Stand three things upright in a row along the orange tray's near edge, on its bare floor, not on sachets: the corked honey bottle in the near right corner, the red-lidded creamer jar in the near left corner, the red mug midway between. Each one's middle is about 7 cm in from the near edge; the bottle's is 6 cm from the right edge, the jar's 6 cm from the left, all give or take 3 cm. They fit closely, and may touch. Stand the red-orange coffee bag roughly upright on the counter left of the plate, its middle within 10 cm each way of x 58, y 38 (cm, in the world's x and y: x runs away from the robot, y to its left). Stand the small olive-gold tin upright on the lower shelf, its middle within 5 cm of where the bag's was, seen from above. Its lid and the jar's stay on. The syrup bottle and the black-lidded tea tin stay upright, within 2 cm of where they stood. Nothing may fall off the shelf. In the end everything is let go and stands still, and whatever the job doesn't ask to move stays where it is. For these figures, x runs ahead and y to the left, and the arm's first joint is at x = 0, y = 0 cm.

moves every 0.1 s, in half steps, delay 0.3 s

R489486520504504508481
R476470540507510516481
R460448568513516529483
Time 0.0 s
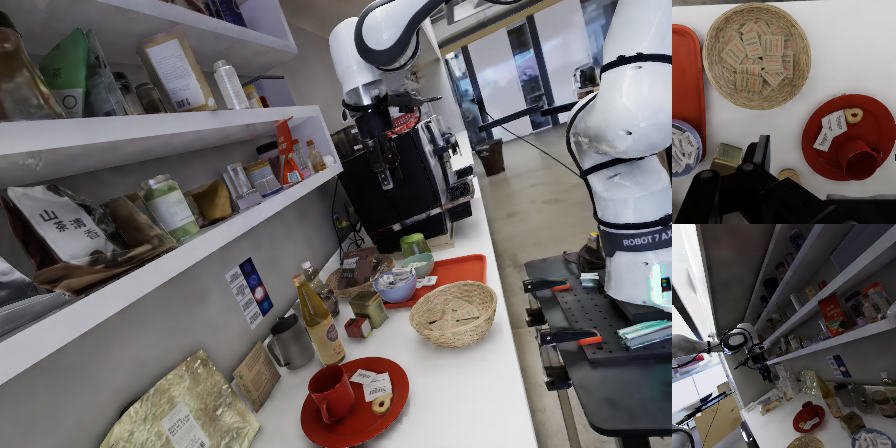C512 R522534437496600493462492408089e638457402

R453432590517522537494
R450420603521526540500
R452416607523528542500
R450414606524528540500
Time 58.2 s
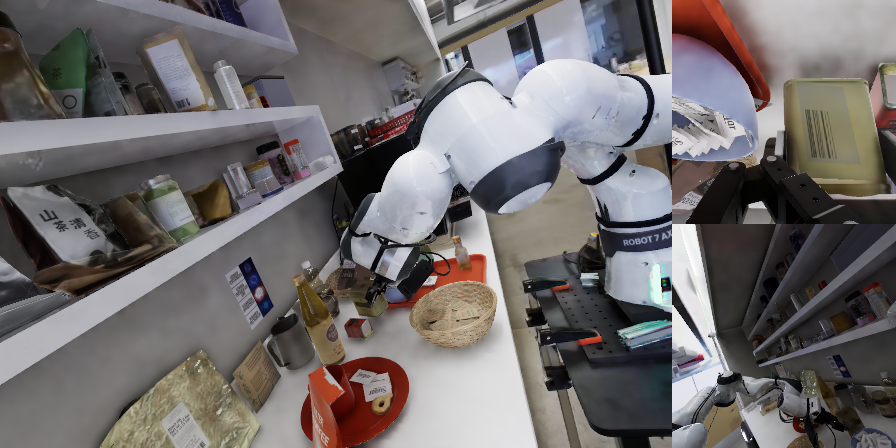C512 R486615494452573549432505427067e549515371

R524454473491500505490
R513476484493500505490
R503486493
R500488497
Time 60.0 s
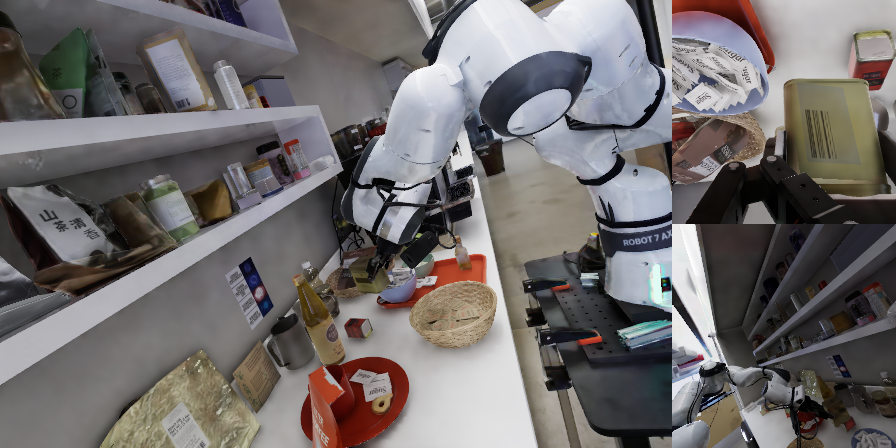C512 R494597487450573547431500427067e561494369

R501354534495494503490
R502348532493496505490
R502350530493496505490
R500352528493496505490
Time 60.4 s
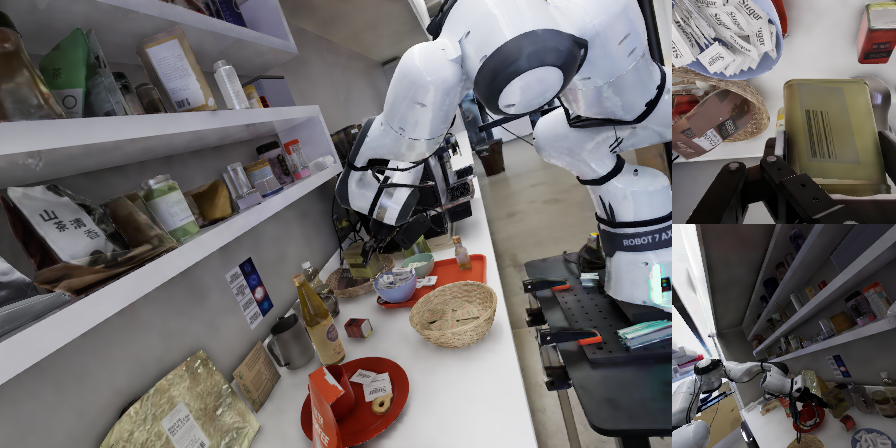C512 R493583493450573547435504424067e565487372

R496352527495496503490
R491350526496494505490
R485348524497494503490
R479340526500494503490
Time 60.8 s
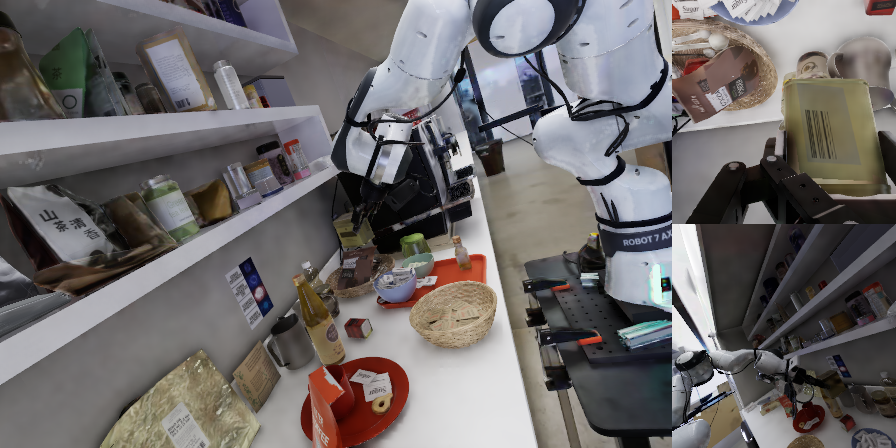C512 R495560500448573543438502422067e576472379

R475332528500494503490
R473324530503494503490
R473320530504496501490
R473318530504496501490
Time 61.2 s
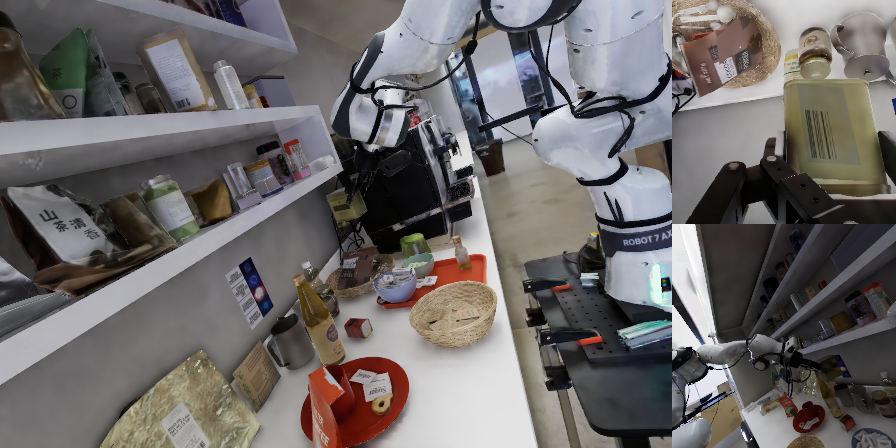C512 R497540506445574539442500419067e584467382

R466326532503496500490
R459332534504496498490
R436370538
R412406539
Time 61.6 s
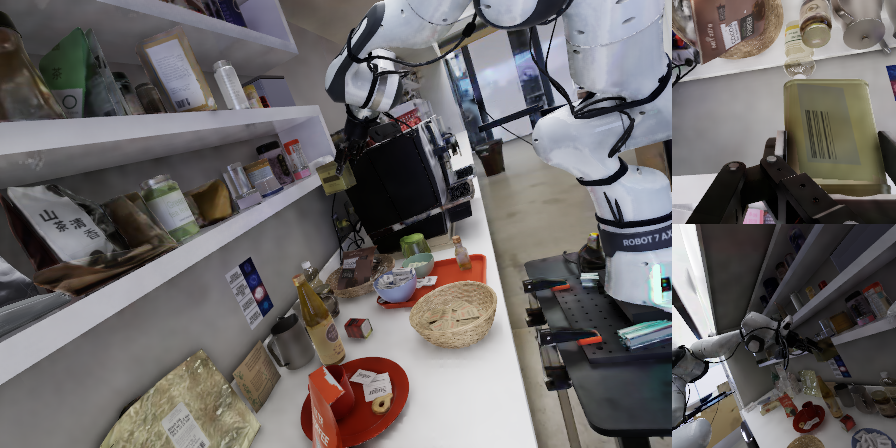C512 R498521512443574536445499416067e585466383

R397436535
R385458533
R381466532
R381472532
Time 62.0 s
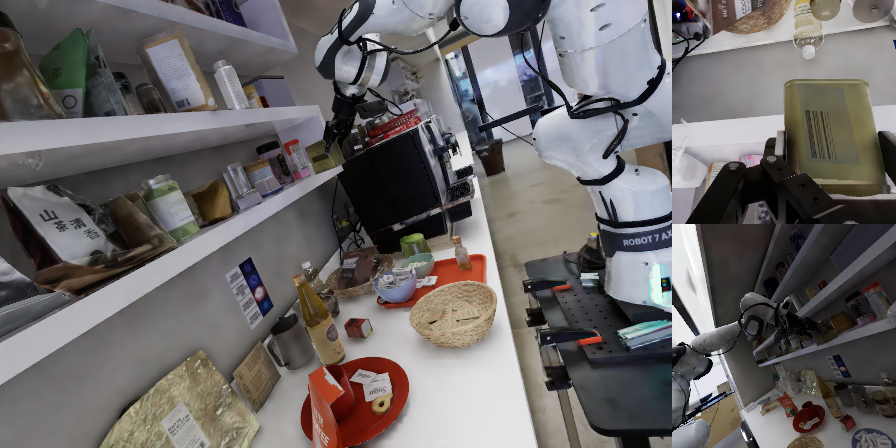C512 R494503521443573537447501415067e582465391

R384476529
R393482524
R401490517
R412498511
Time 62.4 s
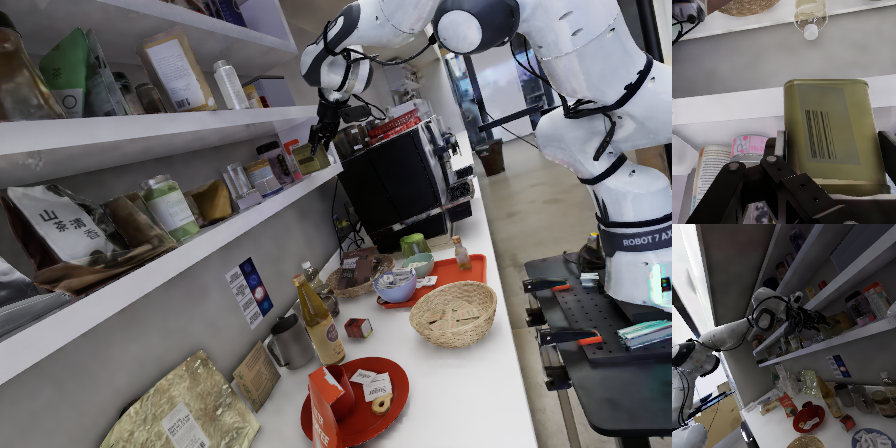C512 R482501529442573536447500415067e577467401

R418508506
R426514499
R435524494
R441530491
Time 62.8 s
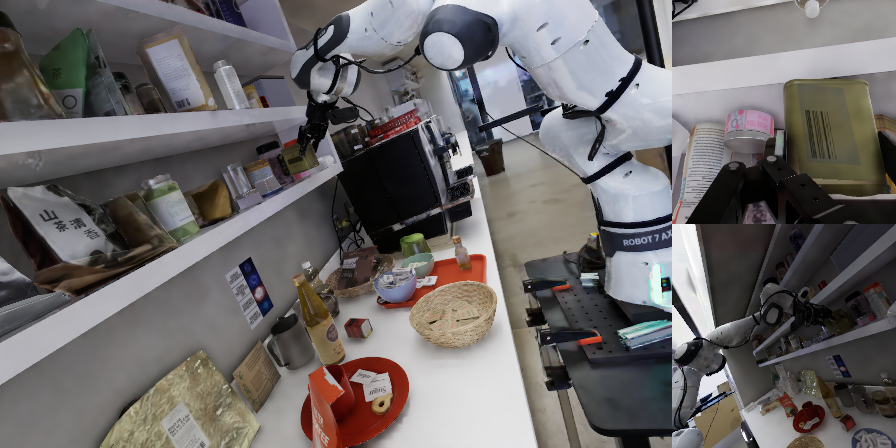C512 R474498534441572536448500415067e572469409

R444536486
R444538486
R446538487
R448538488
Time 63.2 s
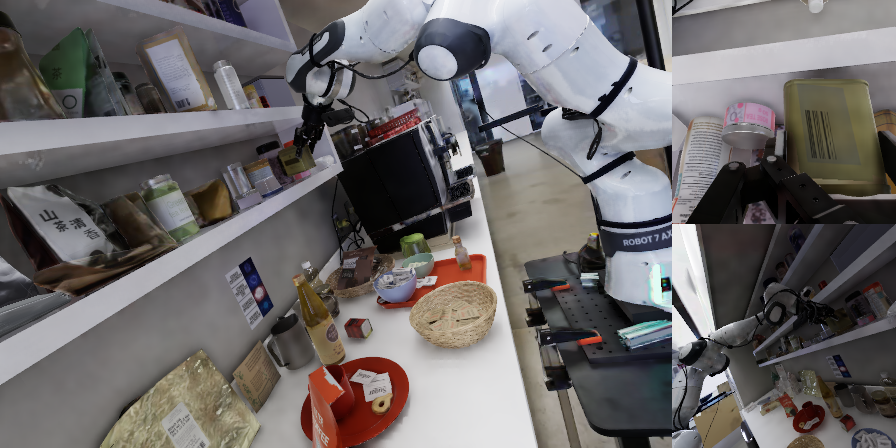C512 R472498536442572537448502415067e569471411

R449532487
R452526487
R452522487
R452520487
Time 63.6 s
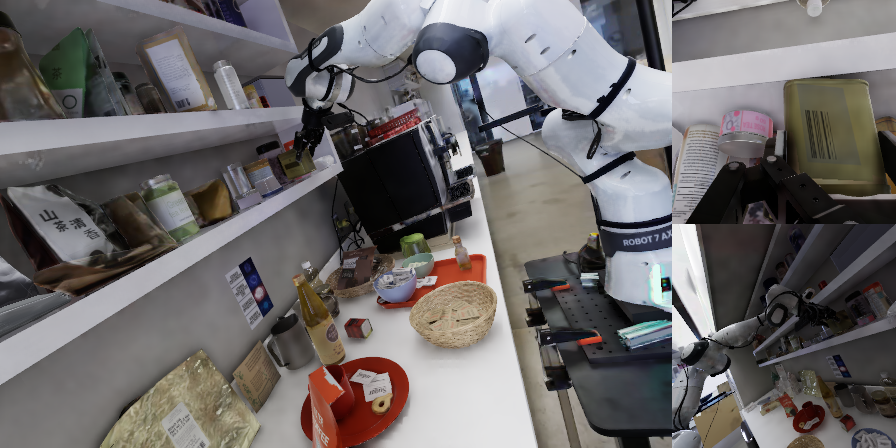C512 R471501536442573537448501415067e568472411

R452520487
R452520487
R460520488
R474516494
R487510500
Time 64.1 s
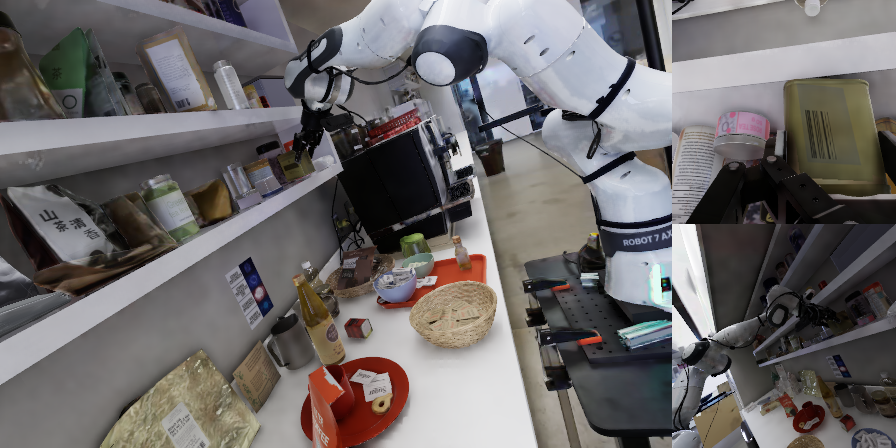C512 R469501536442573536448500415067e567473411

hold
R504498501
R506498499
R505498497
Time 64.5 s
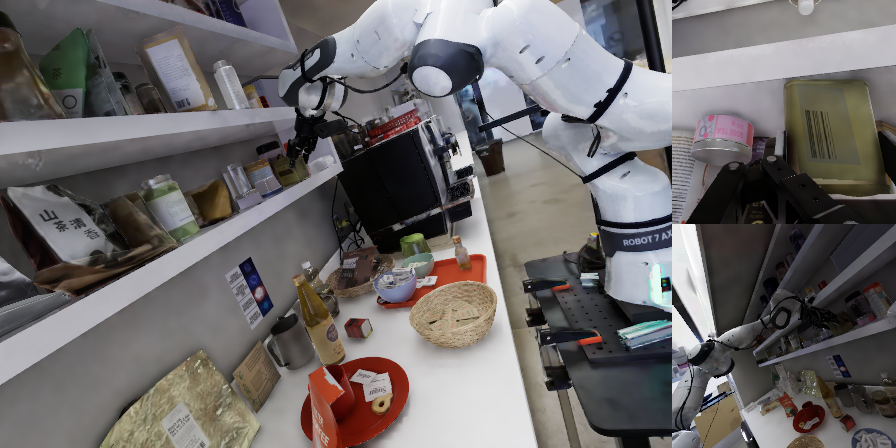C512 R464504534443573537447501416067e564476411

R504498495
R502498494
R502498494
R502498494
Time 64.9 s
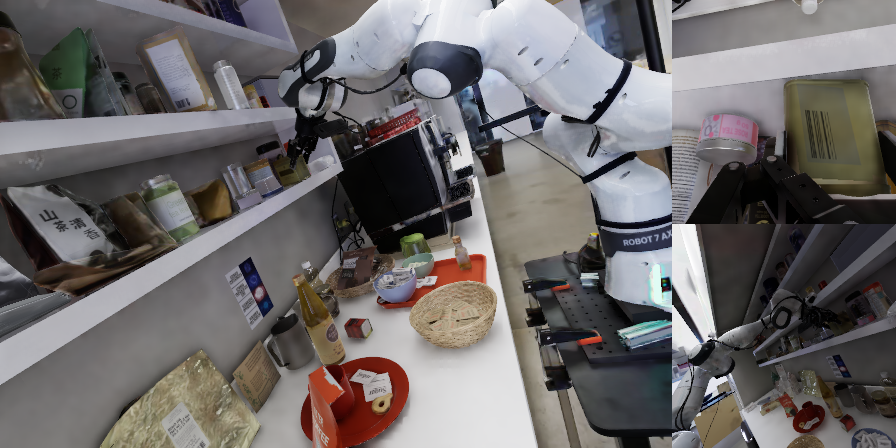C512 R464504535443573537446501416067e564476412

R502498494
R502498494499498502522
R501500496499498502522
R501500496499498502522
R501502496500498500515
R500506497500498500506
R500510497
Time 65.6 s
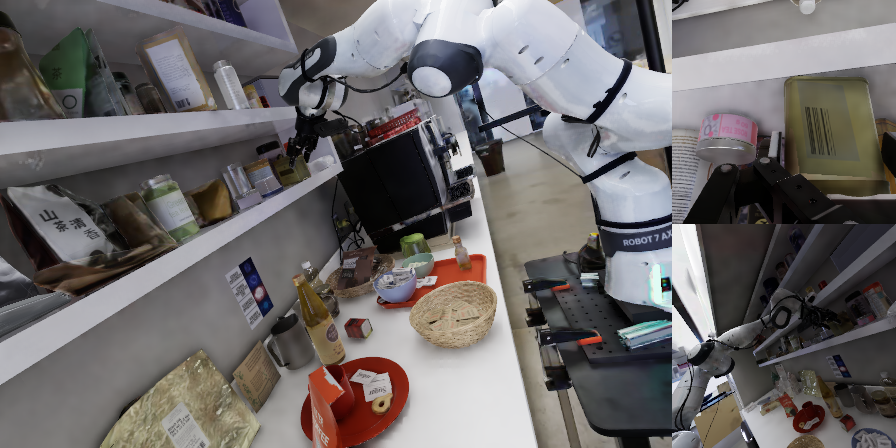C512 R465503535443573537446500416078e564476412

R501512498
R501510498
R502506501
hold
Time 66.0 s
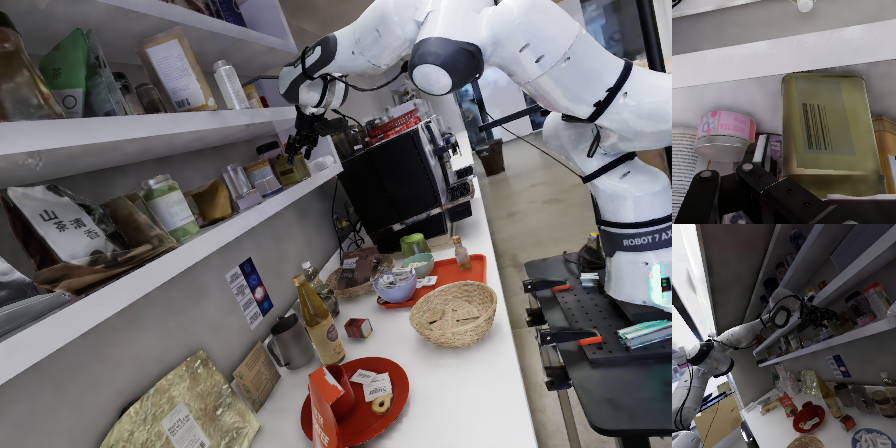C512 R465503534442573536447500415089e565475412

hold
hold
R522484489
R544470474
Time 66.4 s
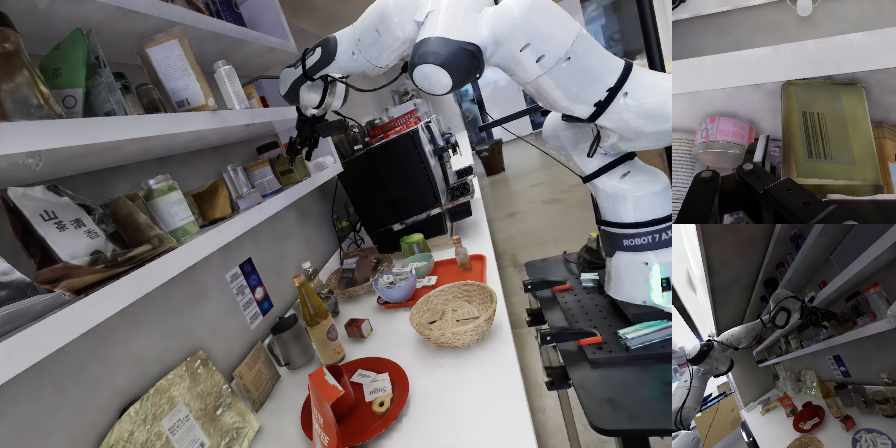C512 R465504534442573536447500415089e565475411

R556462466
R567458459
R570464459
R567470465
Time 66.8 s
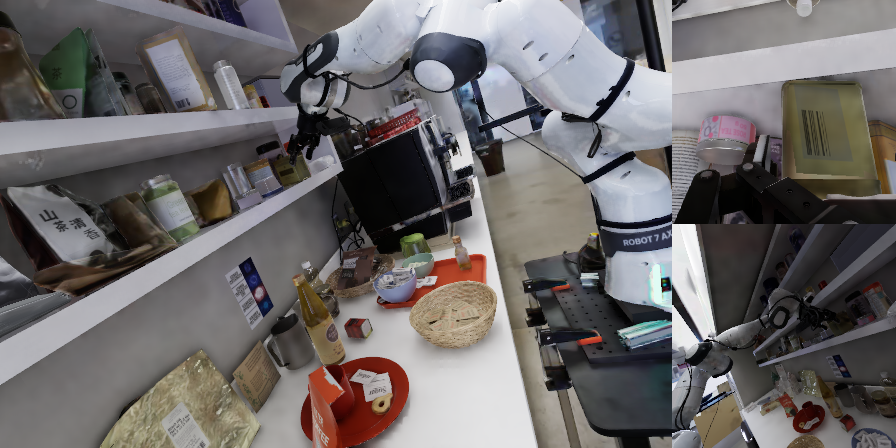C512 R467502533442573536447500415089e566474409

R558476470
R542484480
R537486483
R533486488502502494500
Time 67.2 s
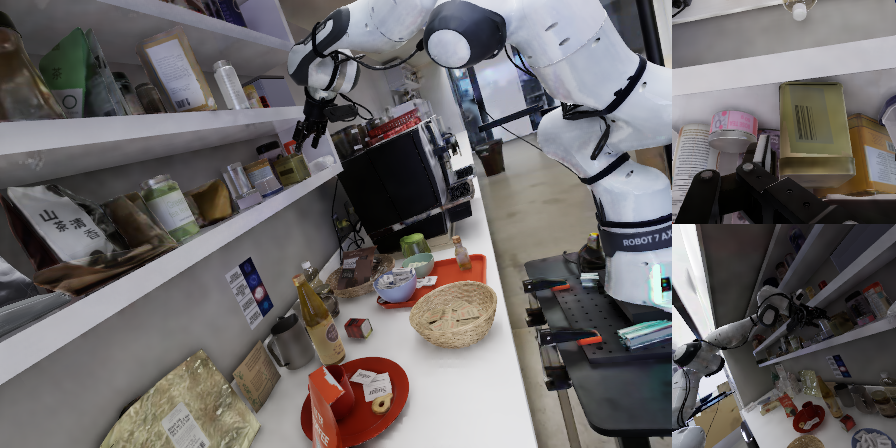C512 R475496527441572536447499415089e573469403

R533482488502502494500
R530480488502500494500
R527480489502500494500
R526480490
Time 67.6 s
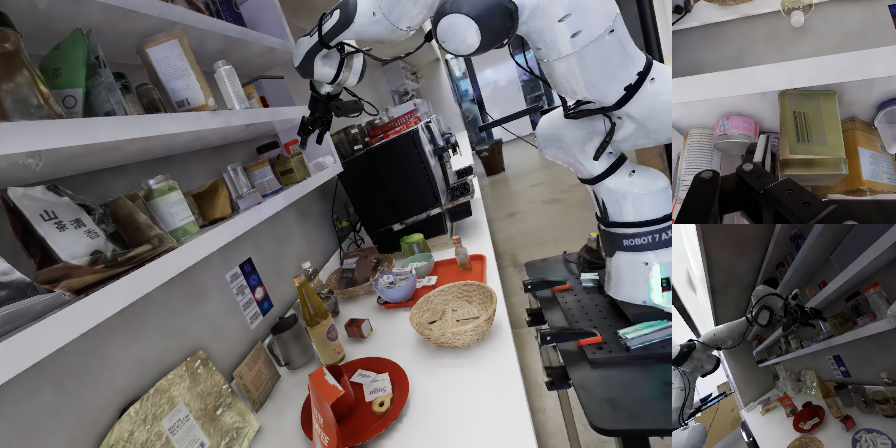C512 R479495524440572535447498415089e577467400

R526478490
R526478490
R521480494
R518484497
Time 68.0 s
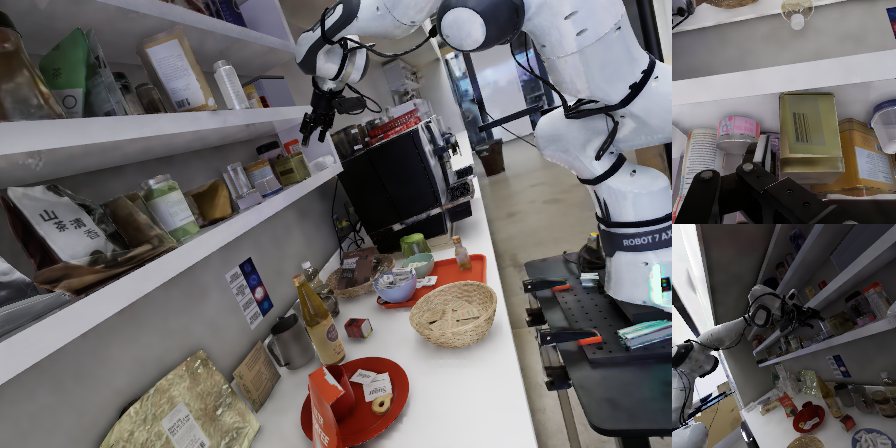C512 R482494523441572535447498415089e578466398

R514486499502502494500
R513486500502502494500
R511484499504502495500
R511484499
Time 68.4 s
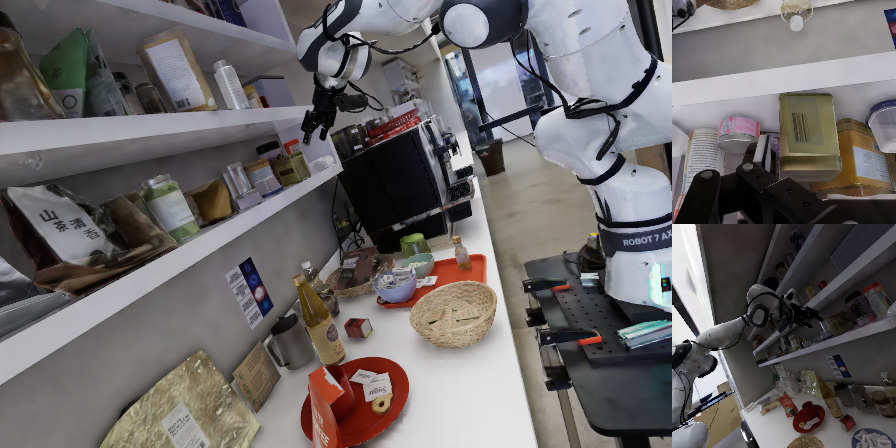C512 R483493522441572535448498415089e579466397

R508484499
R506490499
R503494500
hold
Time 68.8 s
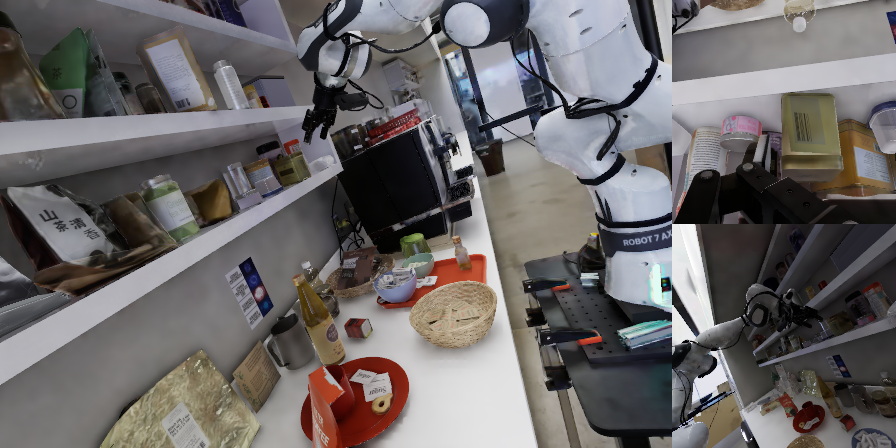C512 R484492522441573536448500415089e579466396

hold
hold
hold
hold
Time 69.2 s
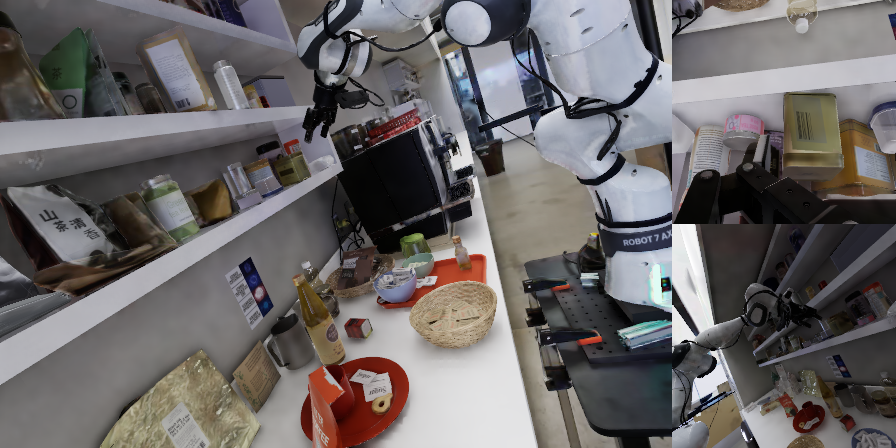C512 R485492522442573536447501415089e580465396

hold
hold
hold
R501500506e495502503
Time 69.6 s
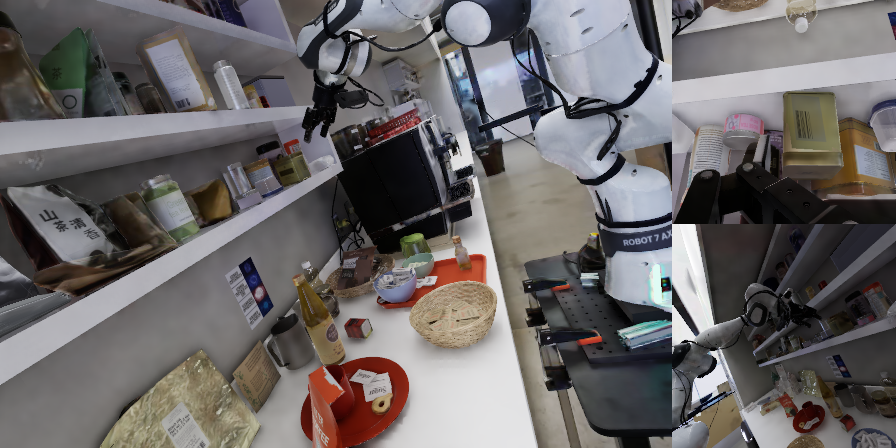C512 R485491522442573536447500415089e580465396

R503498515500500503500e489506507
R506494528499498507500e477512512
R506492546500498513500e462520518
R504488562502494517500e447528527
R501490581506492521500e436538538
R498492594511490522500e427546552
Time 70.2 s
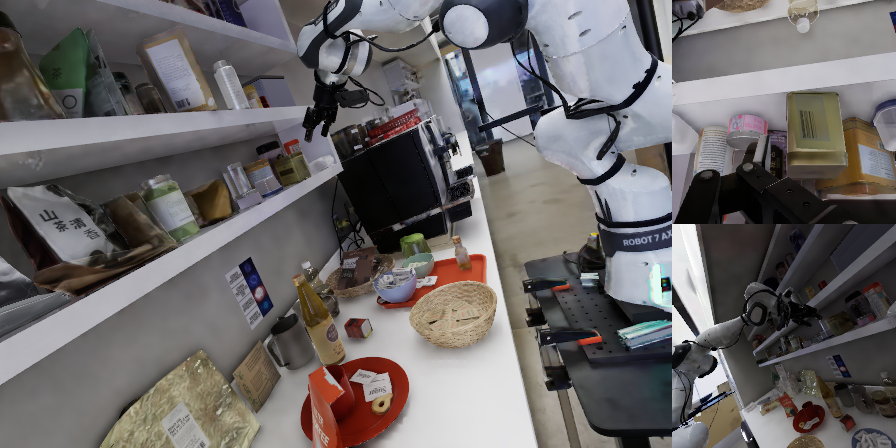C512 R486491523442573536446499416089e578466396

R498496607514490524500e424552562
R499500615517488524500e425558573
R503502623520488524500e428562583
R508504627524488522500e435564589
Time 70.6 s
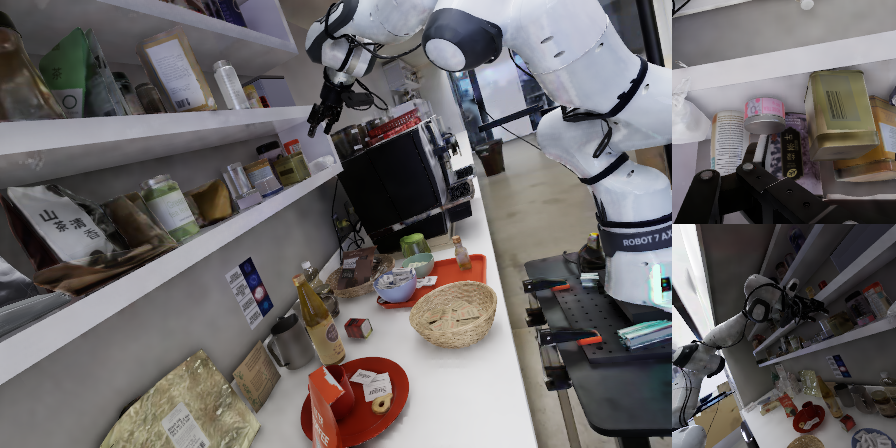C512 R488489534433566535449493414089e571470402

R513506627526490521500e446564592
R517506619526490521500e455560590
R517506606523492519500e467554582
R516504588521494515500e477544569
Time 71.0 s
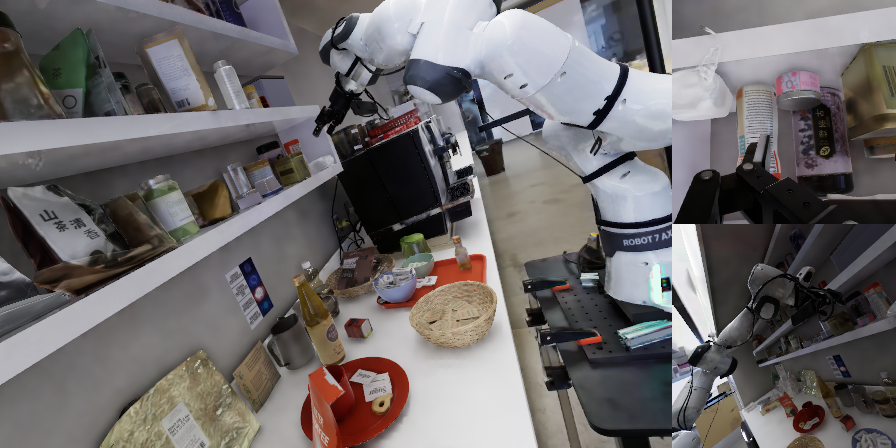C512 R490489550424555535455493411089e562478412

R510500564518496512500e485532550
R503496541514496509500e492520532
R497492526511498506500
R496490517509498505500
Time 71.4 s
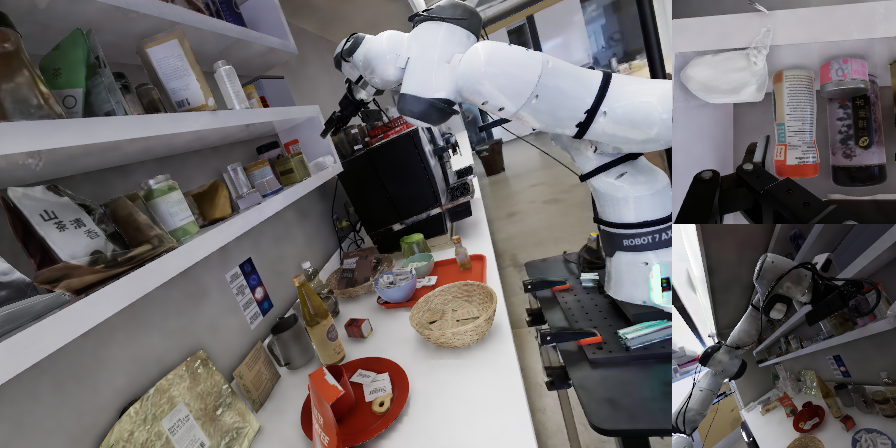C512 R494491563419546536458496409089e558484423

R497490516509498505500
R499490517508498506500
R503492518508500506500
R503496518506500505500
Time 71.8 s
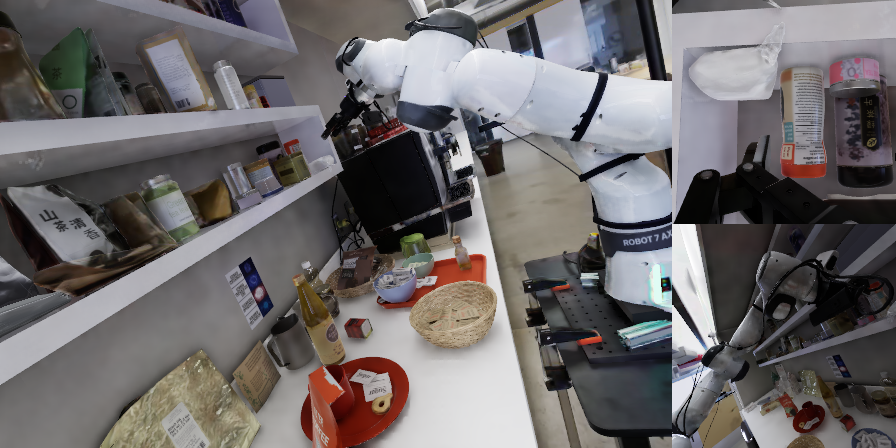C512 R493491565418545536459498409089e557486425

R503498513
R499498507
R497498503
R497498500
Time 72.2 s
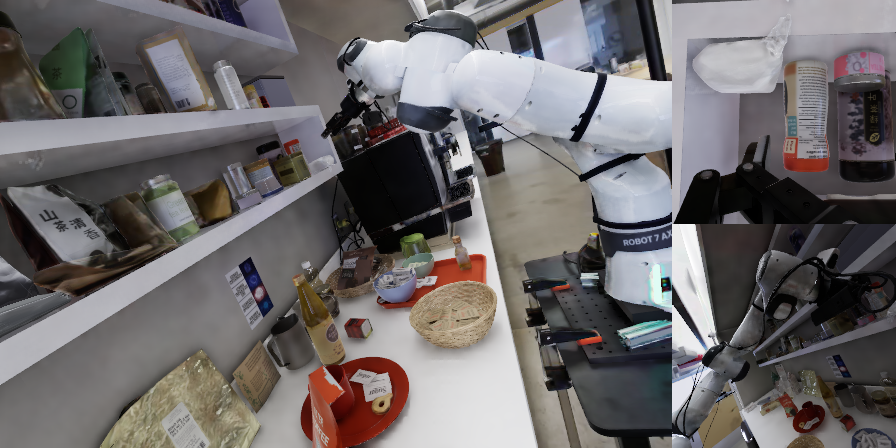C512 R494490567417542537460500409089e557487426

hold
hold
hold
hold
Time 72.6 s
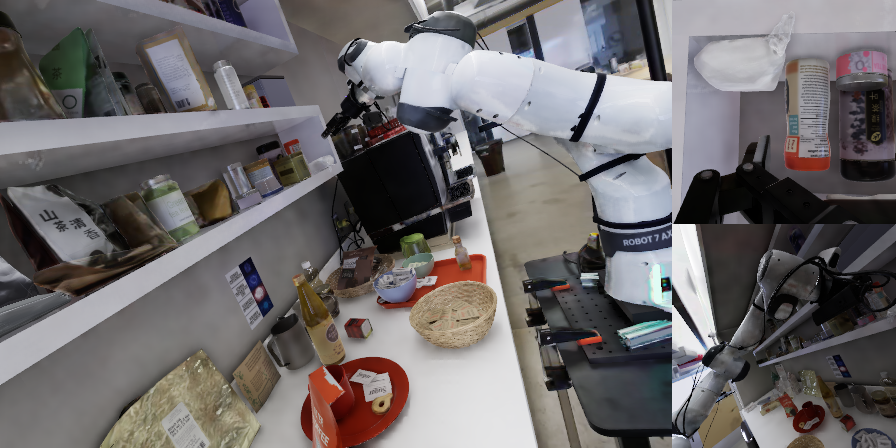C512 R494490567417541536460500408089e557487427

hold
hold
hold
R472508509500502500492
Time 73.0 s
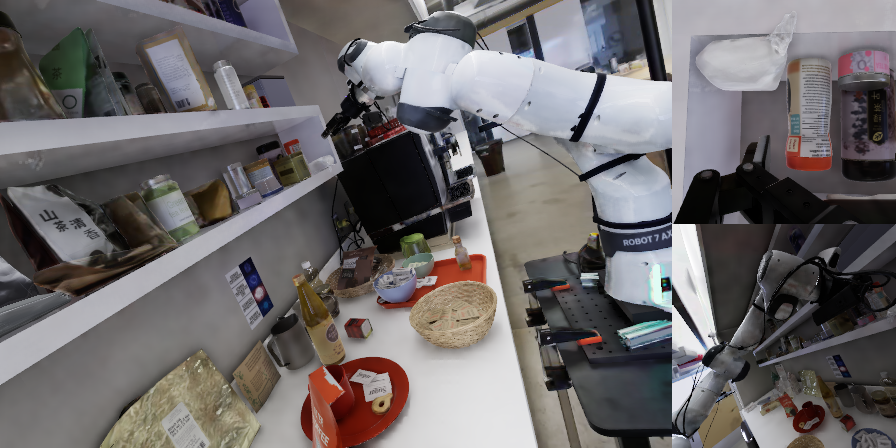C512 R494490568417541537459500409089e557487427

R445518520500506500492
R428524529500508500493
R419530537498510499500
R417532546497510497500
R417530548497510497500
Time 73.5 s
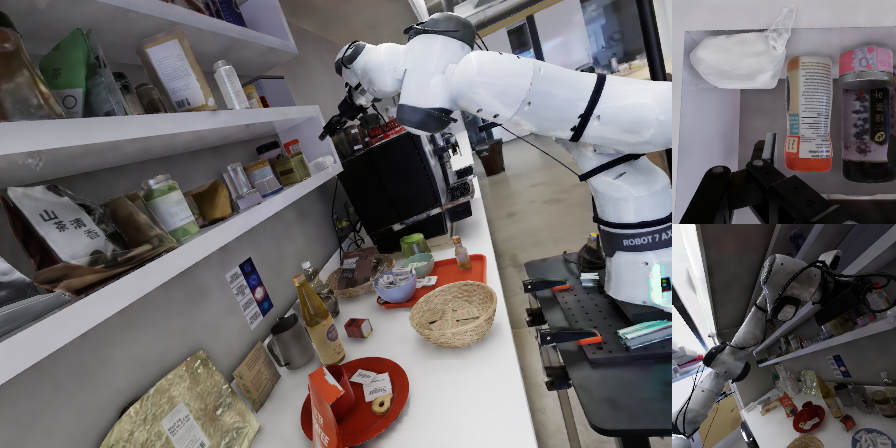C512 R490491569417540538459501409080e556488427

R416524553496508499500
R416520556496506499500
R415516557
R414514559
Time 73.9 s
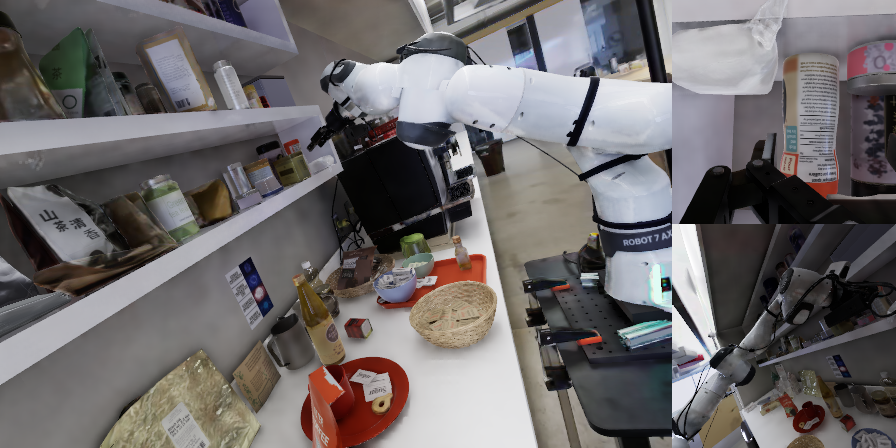C512 R477495573418540542455501411080e553494432

R411514559
R435514545
R459516528
R479516514497500497460
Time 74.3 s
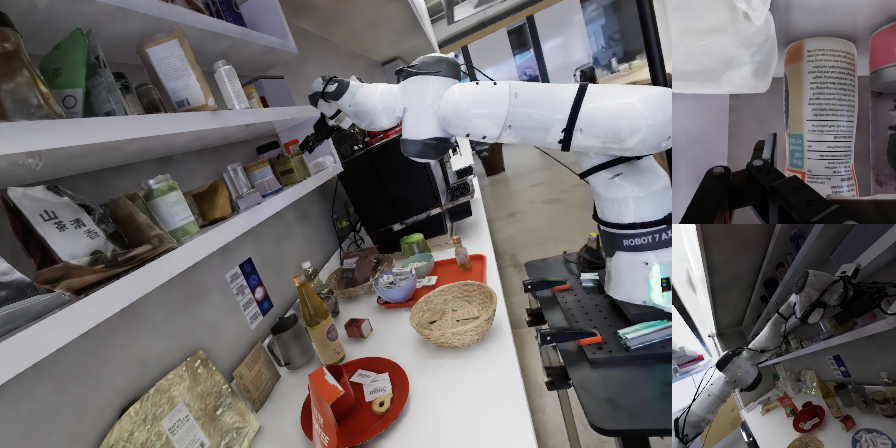C512 R465496580419539543453501412080e554502443

R486510504497500497460
R489506501497500497460
R493506502497500497460
R499510504497502497460
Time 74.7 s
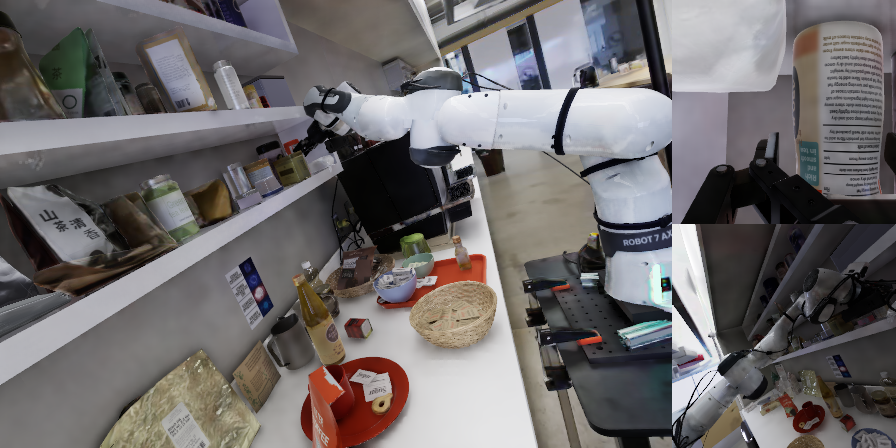C512 R459497584419540543453501412072e558507454

R502510504498502499460
R503510503500502497460
R503510503
R503510503
